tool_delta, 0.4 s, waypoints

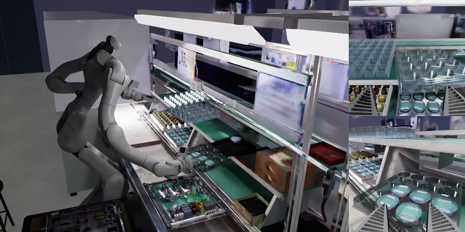R 103 860 1618, 35 30 89, 93 1 -36, 67. L -141 633 2069, 87 34 36, 38 0 -92, 119. Camera 937, 0 34 94, 100 0 0

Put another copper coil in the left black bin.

R499504505499501500501
